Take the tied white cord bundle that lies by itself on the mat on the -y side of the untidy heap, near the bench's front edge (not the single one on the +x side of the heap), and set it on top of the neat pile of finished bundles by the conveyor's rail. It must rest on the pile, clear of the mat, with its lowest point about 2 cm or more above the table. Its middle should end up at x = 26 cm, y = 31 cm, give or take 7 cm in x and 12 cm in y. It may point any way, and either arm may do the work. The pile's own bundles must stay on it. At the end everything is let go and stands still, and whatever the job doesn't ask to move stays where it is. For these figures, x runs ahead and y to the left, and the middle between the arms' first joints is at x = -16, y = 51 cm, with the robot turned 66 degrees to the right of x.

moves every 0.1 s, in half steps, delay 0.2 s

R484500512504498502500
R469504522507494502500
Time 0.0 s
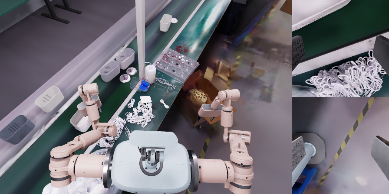C557 R612787384500600502600500497082e629754338 L406787396500600503578498563083e427754350

R443506541516488505495
R424506556523482507495e489506499
R410510564531476511500e495514486
R406512568539470511500
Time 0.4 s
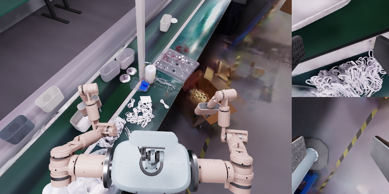C557 R603786392497599512600503503079e626755338 L406787396500600503578498563083e427754350

R409514568543470513495
R408520564541470514495
R408526561541470514495
R408530561541470514500
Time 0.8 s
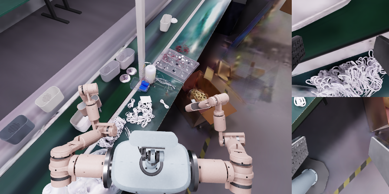C557 R584787409483590540596506525075e624760333 L406787396500600503578498563083e427754350

R408540561538472513500e498538441
R408548564537474512500e494532449
R417560556529480511494
R426568555520486510495
